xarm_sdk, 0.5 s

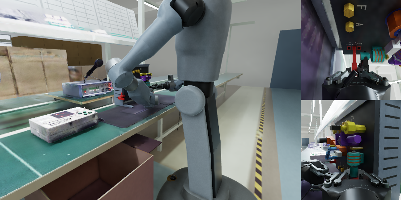R 478 -208 101, 42 91 -3, 91 -42 -1, 20. L 444 -207 70, 52 -85 -1, 1 -1 100, 14. Camera -273 801 309, 57 -79 -24, -81 -59 0
right.set_servo_cartesian([477.9, -207.8, 100.6, -155.7, -88.3, 41.1])
right.set_gripper_position(162)
left.set_servo_cartesian([443.6, -207.3, 69.9, 90.7, 0.5, 31.6])
left.set_gripper_position(114)

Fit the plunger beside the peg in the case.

right.set_servo_cartesian([477.9, -207.9, 100.6, -155.2, -88.3, 40.5])
right.set_gripper_position(0)
left.set_servo_cartesian([447.3, -206.5, 70.8, 90.6, 0.4, 31.7])
left.set_gripper_position(212)
